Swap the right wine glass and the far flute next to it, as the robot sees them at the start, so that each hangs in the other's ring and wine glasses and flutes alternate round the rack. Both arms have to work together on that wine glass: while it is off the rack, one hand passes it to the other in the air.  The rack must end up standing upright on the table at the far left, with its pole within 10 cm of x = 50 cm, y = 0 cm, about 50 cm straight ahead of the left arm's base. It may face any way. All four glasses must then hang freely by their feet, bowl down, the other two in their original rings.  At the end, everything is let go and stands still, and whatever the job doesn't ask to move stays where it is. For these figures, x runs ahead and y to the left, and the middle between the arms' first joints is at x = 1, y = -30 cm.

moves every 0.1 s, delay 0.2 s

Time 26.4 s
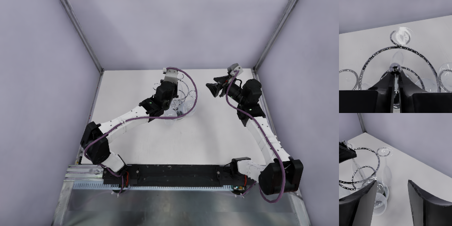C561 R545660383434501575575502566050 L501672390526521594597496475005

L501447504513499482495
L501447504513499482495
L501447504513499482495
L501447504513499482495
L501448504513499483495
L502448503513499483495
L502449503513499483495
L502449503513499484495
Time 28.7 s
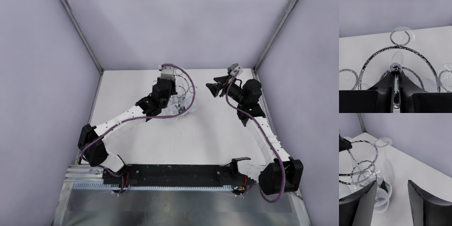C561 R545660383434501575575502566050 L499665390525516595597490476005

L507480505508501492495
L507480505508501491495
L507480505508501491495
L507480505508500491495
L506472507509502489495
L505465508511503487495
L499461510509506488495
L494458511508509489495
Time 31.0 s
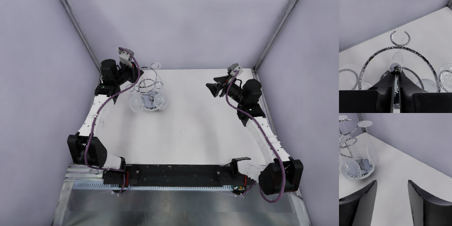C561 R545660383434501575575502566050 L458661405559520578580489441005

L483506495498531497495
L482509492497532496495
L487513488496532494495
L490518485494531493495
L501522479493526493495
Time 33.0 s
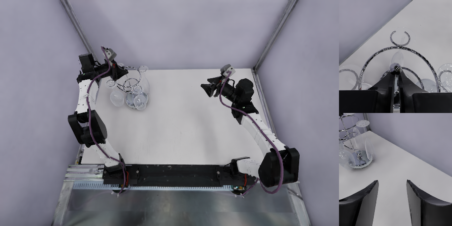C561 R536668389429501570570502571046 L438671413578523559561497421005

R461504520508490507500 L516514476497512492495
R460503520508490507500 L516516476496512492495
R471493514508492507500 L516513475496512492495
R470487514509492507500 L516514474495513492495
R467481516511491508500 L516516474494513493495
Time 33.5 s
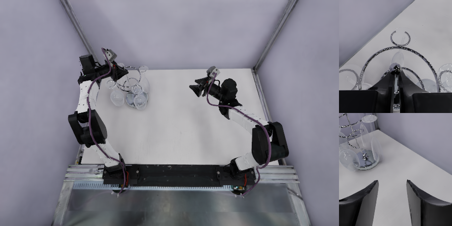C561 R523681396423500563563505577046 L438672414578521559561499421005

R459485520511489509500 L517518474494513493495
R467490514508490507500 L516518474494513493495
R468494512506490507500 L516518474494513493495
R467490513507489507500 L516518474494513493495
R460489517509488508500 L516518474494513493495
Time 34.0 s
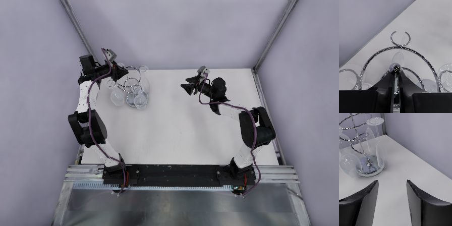C561 R513685402418494557556504583046 L438672414578521559561499421005

R454497516507486507500 L516518474494513493495
R453501513505485507500 L516518475494512493495
R456499512505484506500 L514518478492511493495
R457496510505484506500 L513519482491509493495
R460495507504484505500 L511519486489507493495
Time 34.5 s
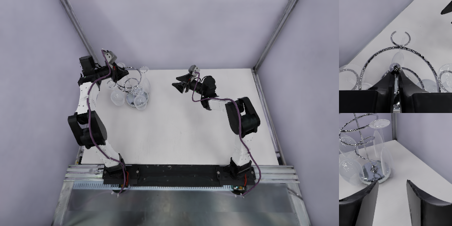C561 R498689410411486544544503590046 L440671411580519557557503418005

R463496504503484505500 L509519488488505493495
R469496501502486504500 L507520490487503494495
R474496499502488503500 L505519492487502495495
R478496498501489502500 L503519493486500496495
R480494498501490502500 L502519494487499496495
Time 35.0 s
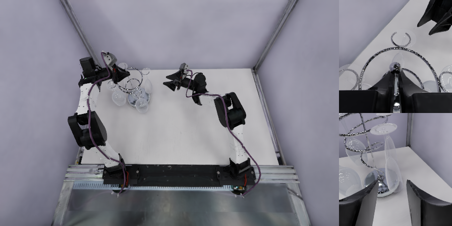C561 R487692413406482530530502595046 L442671409585515551551505414005

R481494498501491502500 L501518496487498497495
R483497498500492501500 L500517498489498498495
R485498498500493501500 L500516499490498498495
R486498498499494501500 L499515499491498499495
R486499499499494501500 L499514500492498499495
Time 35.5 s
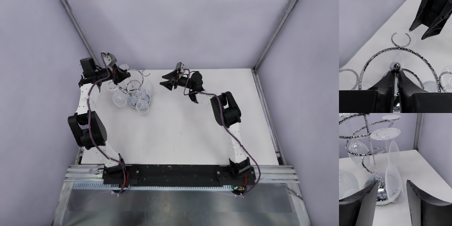C561 R482692413404480522522501598046 L442671408586515549550500413005

R487499499499494500500 L498514501493498499495
R489499499499495500500 L498514502493497500495
R492498498498496500500 L498513502494497500495
R493498498498497500500 L497513503494497500495
R494499498498497500500 L497513503494497500495
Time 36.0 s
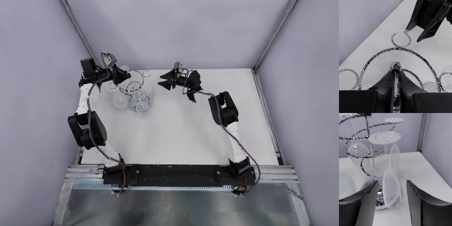C561 R479692413404480518518500598046 L443672407586515548549498413005

R494498499498498500500 L497512503494497500495
R495499499 L497512503495497500495
R496501499 L497512503494497500495
R498502500 L498512503495497500495
R500502501 L497512503495497500495
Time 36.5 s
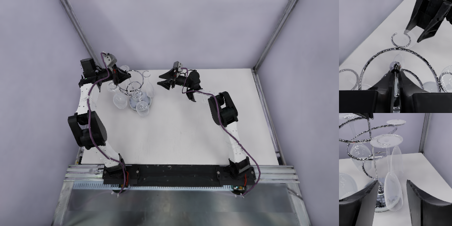C561 R478691413403480516516501599046 L443672407586515548549498413005

L498512503494497500495
L497512503495497500495
L497512503495497500495
L497512503495497500495
L497512503495497500495
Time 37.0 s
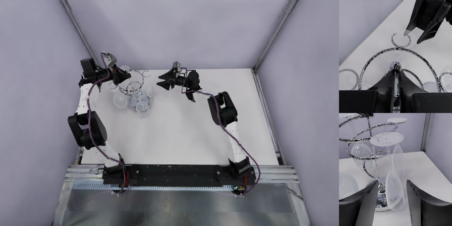C561 R478692413403480516516502599046 L443672407586515549549498413005

L497512503495497500495
L497512503495497500495
L497512503495497500495
L498512503495497500495
L498512503495497500495
L497512503495497500495
L495503507501497503495
L492494512508496505495
L492494512508496505535
L492494512508496505535
L492495511507496505540
L492493512509496505513
L489488511510496506508
L486484510510496506500
L479475505510496506500
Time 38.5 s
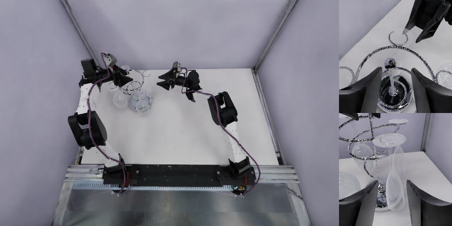C561 R478692413403480516516502599046 L443673407586516548550495413048

L473466500511496506500
L472462497511494507538
L475464493510493507538
R497499499 L487469489508491508528
R494500499502500500500 L495468487509488510500
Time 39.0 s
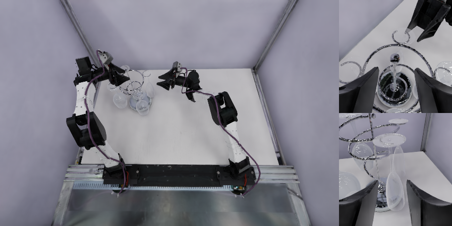C561 R478692413403480516516502599046 L437669406584518551553493415084

R487501500504501500500 L500465484509482512500
R480503500505501499500 L502468482507476513500
R470507500505501499500 L505472484504473513500
R463514501503502498500 L503473489504470513500
R464518503500502497500 L499474491502468512500
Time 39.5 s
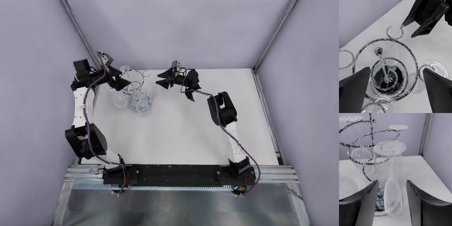C561 R474688413404478514516495599046 L441665396574527561565493424086

R468520506498503497500 L496477491500466511500
R477518507497503497500 L495480490499465510500
R485516508497503497500 L493483489499464509500
R491515506496503497500 L491487490499464509500
R494514504497502497500 L489490492499464508500
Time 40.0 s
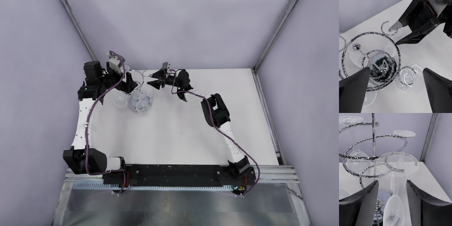C561 R463689413403478513516492598046 L449661388552540575583496445086

R495514502497502498500 L487494494499464507500
R496513501497501498500 L486495496500463506500
R496513501497501498500 L486495497501463505500
R496513501497501498500 L486494497502463504500
R496512501497501498500 L487495498503464502500
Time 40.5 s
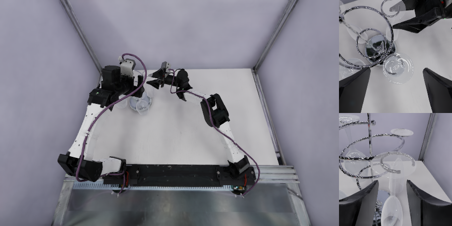C561 R463690414404478515517493598046 L454667381524555580596498472086

R497509500 L488496500503464502500
R498504500 L487490505505471501500
L488487507506473501500
L489482507508475500500
R501498500 L492480507509477499500
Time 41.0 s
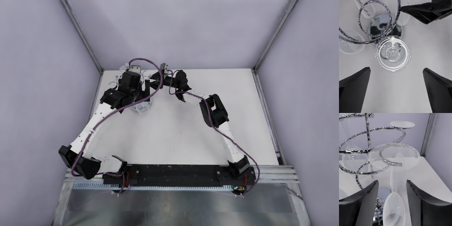C561 R461694414403481516517495598046 L455675375499565576600502500086

R501498500 L493481507509481499500
R501498500 L492481508509483500500
R501498500 L492481509510484500500
R501498500 L495480509510484500500
L495481510510486500500
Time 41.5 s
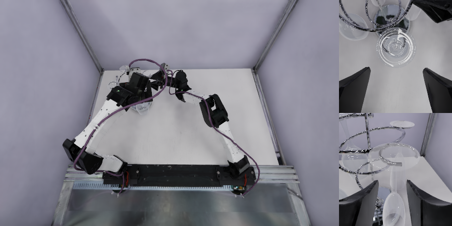C561 R461694414403481516518495598046 L456677373486567573599502517086

R501498500 L495480510510487500500
L494480510510488500500
L493478511511490500500
L493477513511492500500
L493476514512493501500
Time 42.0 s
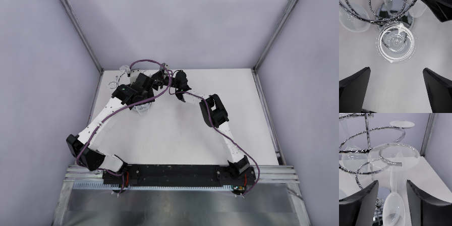C561 R461694414403481516518495598046 L457679371480569569597503526086

L494476515512494501500
L494476515512495501500
L495478514511496501500
L496484511509497501500
L497489508506498501500
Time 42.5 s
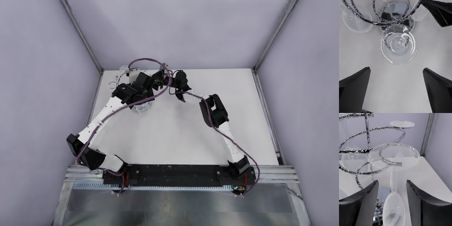C561 R461694414403481516518495598046 L456675373477566572595501530086

L498494505504499500500
L499497502
hold
hold
L499501498
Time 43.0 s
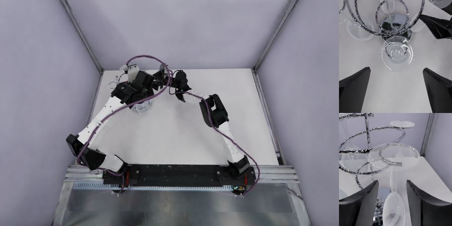C561 R461694414403481516518495598046 L455673375475561575595499532086

L498501498
L499501498
L499501497
L500501497
L500501498
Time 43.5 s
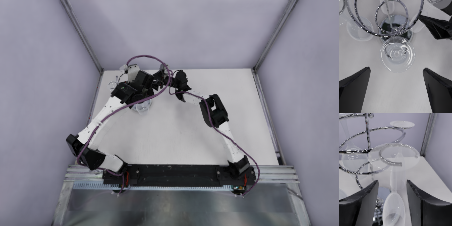C561 R461694414403481516518495598046 L455672375475561575595500532086

L500502498
L500503498
L501503498
L501503498
L501503499
L500503499
L500503499
L500502499
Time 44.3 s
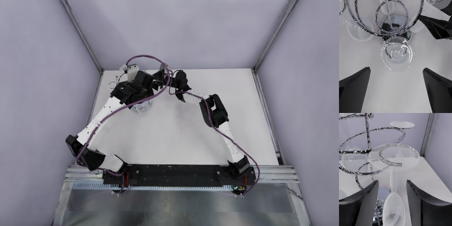C561 R461693414403481516518495598046 L455672375476561576595499531086

hold
hold
hold
R500500500500500500473 L499502501
R500500500500500500473 L499504503
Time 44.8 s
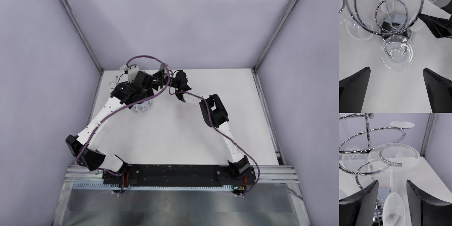C561 R461693414403481516517495598046 L455673375476561575595500531086

R500500500500500500471 L499510508
R500500500500500500490 L498514513500500501500
R500500500500500500490 L498516517
L499514520
L501513520503501499500
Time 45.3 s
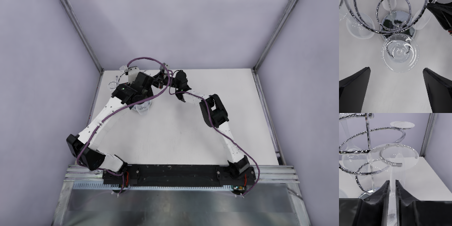C561 R461693414403481516517495598009 L454677375474563573595502531086

R500500500500500500493 L502510519503501498500
R500500500500500500493 L503509517503501498500
R500500500500500500494 L503507516503501499500
L502508515
L502506514
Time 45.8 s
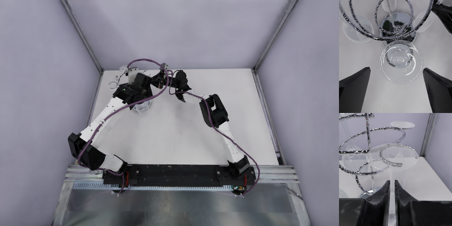C561 R461693414403481516517495598008 L453681379475563574595502531086

L502507514
L502507514
L503506512
L503505511
L504503510
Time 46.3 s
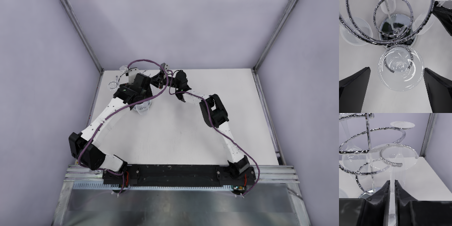C561 R461693414403481516517495598008 L452683380475562574595502531086

L503503509
L503504509
L503504509
L503503508
L502502505
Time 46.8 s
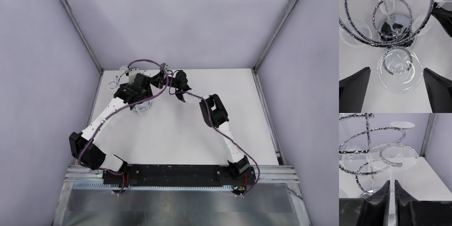C561 R461693414403481516517495598008 L453684382475562575595501531086

L501500502
hold
hold
hold
hold
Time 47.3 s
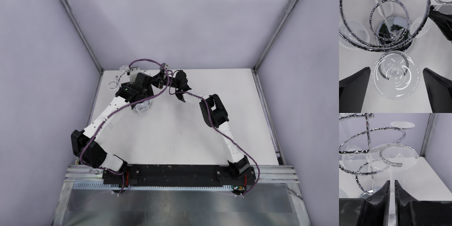C561 R461693414403481516517495598008 L453684383475561575595501530086

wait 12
L499499499500500500488
L499499499500500500488
L499499499500500500485
L499499499500500500493
R499497502 L499499499500500500488
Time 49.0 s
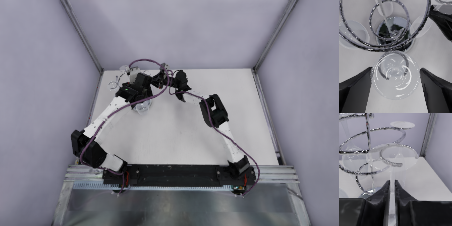C561 R461693414403481516517495598008 L453684383475561575595501530073

R498494504 L499499499500500500491
R498490507 L499499499500500500484
R498487510 L499499499500500500484
R504489513 L499496499500500500484
R510496514 L499492499
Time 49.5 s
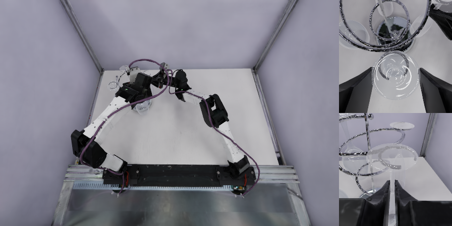C561 R461691415403480516517495598008 L453684383475561575595501530070

R515506514 L499485499
R519510517 L499479499
R524507518 L502476497
R525504516 L505477496
R525502508497502500494 L509484492
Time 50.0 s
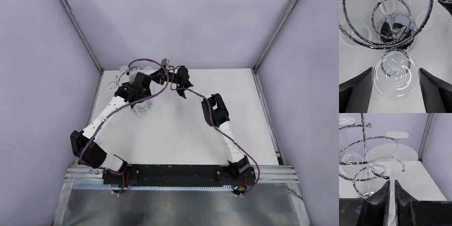C561 R465688418403480515517493598008 L453682382475563574595502530070

R525500500497503500494 L511488488
R524498484497505499494 L514486482
R524484472499507500494 L514481480504498498490
R523467463503509503494 L506478482506498498490
R522455462507512505494 L499477484507498498490
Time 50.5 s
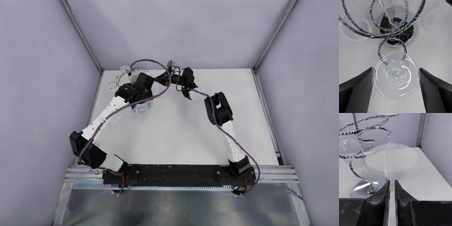C561 R474699416403488520520504598008 L456682376477566572596505527070

R519458467509513505494 L494478489507498498490
R512469465508514504494 L484483489507500499490
R505479462506514503494 L477490490505503500490
R502485467505513503494 L477495492504504500490
R496486470506513504494 L474493494504507499490
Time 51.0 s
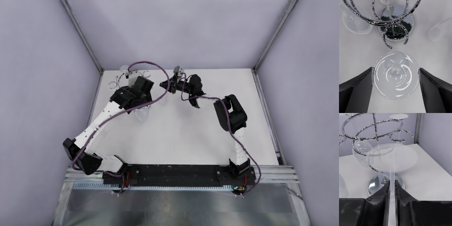C561 R481691401406488532532503595008 L453678368479564574597502525070

R493483475508514505494 L474491496505511498490
R493485477508514505494 L475493497504513498490
R486486476508515506494 L472492496504515498490
R480485476509515507494 L474491497505517498490
R479485479510516507494 L476493499505517499490
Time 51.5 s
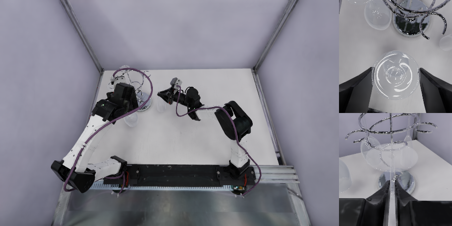C561 R477693388410488542542503591008 L437678362483565574598502521070

R476486480510515507494 L477493499505519499490
R478489485510515507494 L481491501505520499490
R481494491509515506494 L484490503506519499490
R486500496507513505494 L492490506506518499490
R488503500505511503494 L497491507506518499490
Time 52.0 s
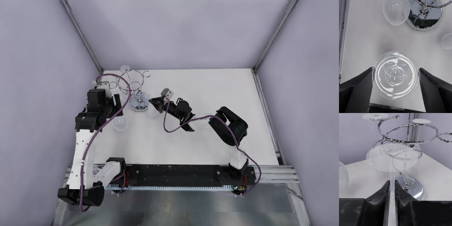C561 R466690377416480551552497585008 L421678356490566575599500513070

R489499501505510504494 L498492508505516499490
R489493501506508505494 L497492507505514499490
R488490499506507505494 L498493507504512500490
R489491498505505505494 L500493507504512500490
R491491499505505505494 L501493508504510499490
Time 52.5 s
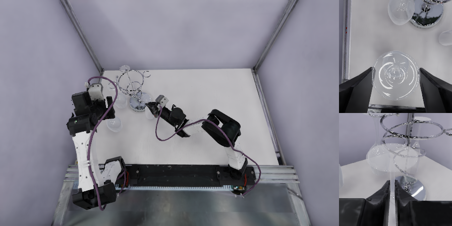C561 R462694375421479557559495580008 L416678354498565576600499503070

R491492500505504505494 L499492508504509499490
R490493499505504504494 L498492508504508499490
R490494498504503504494 L498492508504508499490
R492493499504503504494 L501492509504508499490
R493492500504502504494 L503491510504507499490
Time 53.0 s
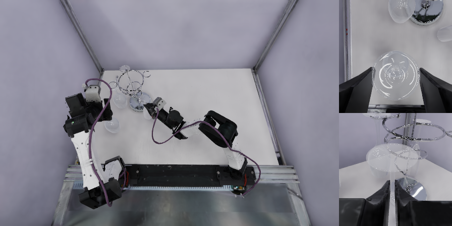C561 R460694374423477560563494578008 L414679353502565576600499498070

R495492501503502504494 L505490511504506499490
R495493501503501504494 L504490512504505499490
R495493501503501504494 L503490512504505499490
R495493500503500504494 L503490512504504500490
R496494500503500503494 L502489511505504500490
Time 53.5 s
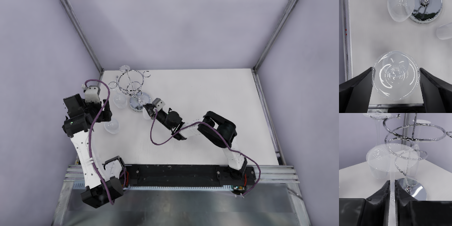C561 R459694374424476561564494577007 L414679353504565576600499495070

R498496499 L501488508505502501490
R499497500 L500489507505502501490
R499498500 L500493505504501501490
L499497503
hold
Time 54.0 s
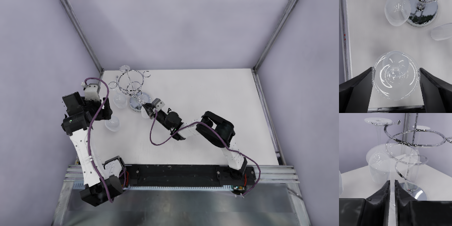C561 R458692374425472560564494577007 L415676355507562578600498492070

R500503500
R500503500 L500502499
R500503500 L500502499
R500502500 L500503499
R500502500 L499503499
L500502499
L500502499
L500502499
R500502500 L499502499
L499502499
L500502499
L500502499
L500502499
L500502499
hold
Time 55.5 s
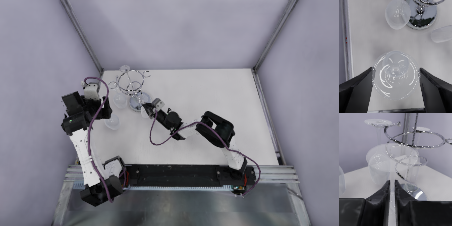C561 R458692374425472560564494577007 L415676356507561579600499492070

hold
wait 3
R499500502
R497500503499500500494
R493501508498499501494
R489500514
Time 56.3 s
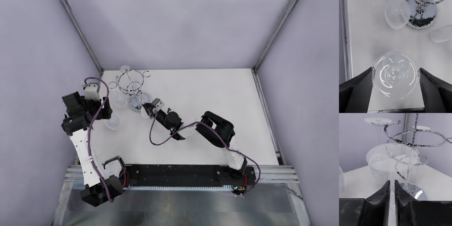C561 R458692374425473560564494577007 L415676355507561579600499492070

R487499518
R488500518
R491500515
R494500515
R496499515
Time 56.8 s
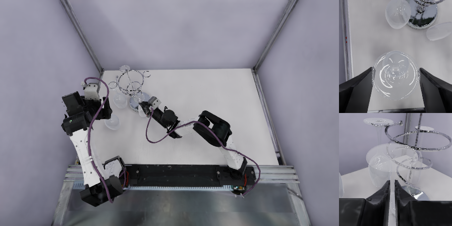C561 R453692377425473560564494577007 L415676355507562579600499492070

R496498515
R496498514
R498498512
R498499511
R498499511
